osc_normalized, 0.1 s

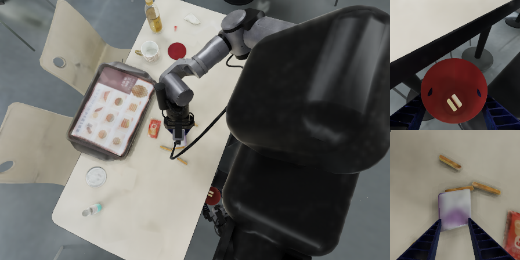R 273 7 32, -20 44 -87, 91 42 0, 47. L 33 199 -86, 65 -55 -52, -64 -77 0, 78. Camera 161 97 928, 7 -15 -99, -92 -40 0

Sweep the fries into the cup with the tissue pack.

[-0.036, 0.061, 0.002, 0.001, 0.006, 0.043, 0.30, 0.000, 0.000, 0.000, 0.000, 0.000, 0.000, -0.46]
